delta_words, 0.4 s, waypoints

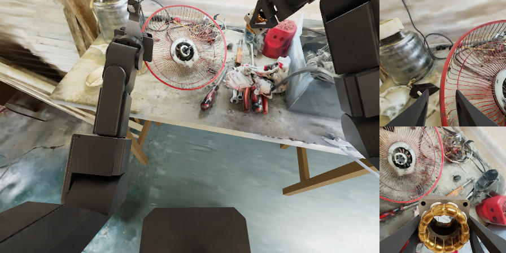R 187 237 462, -32 79 52, 76 -11 64, 61. L -150 315 505, 3 28 96, 97 21 -10, 37. Base. Camera 432, 0 87 50, 100 0 0

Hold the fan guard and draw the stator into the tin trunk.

R right 115 up 5 near 16 tipnear 2 cw 8 close 41 L up 1 near 2 tipaway 0 open 8 B500500500
